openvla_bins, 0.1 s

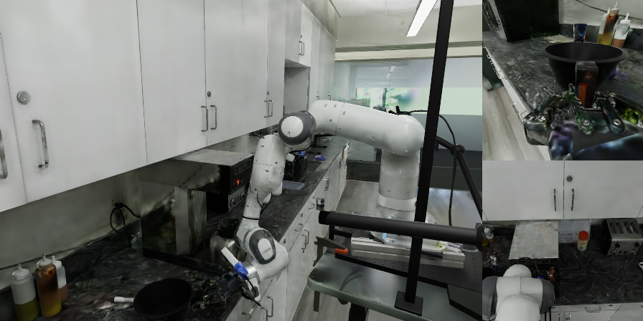R -148 452 995, -87 35 -34, -42 -19 89, 27. Camera 699, 0 -98 -22

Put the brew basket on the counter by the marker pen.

128 128 128 128 127 129 0
